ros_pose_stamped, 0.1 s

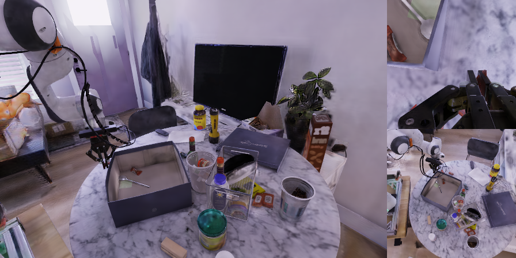R 395 343 48, -18 -37 -91, -90 43 1, 10. Camera 140 -434 571, 67 59 -45, 65 -76 -4
pose: {position: {x: 0.3949, y: 0.3434, z: 0.0483}, orientation: {x: 0.522, y: -0.826, z: 0.110, w: 0.180}}
gripper: {position: 0.0099}

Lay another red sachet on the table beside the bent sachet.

pose: {position: {x: 0.3962, y: 0.3492, z: 0.0353}, orientation: {x: 0.524, y: -0.825, z: 0.111, w: 0.180}}
gripper: {position: 0.0000}
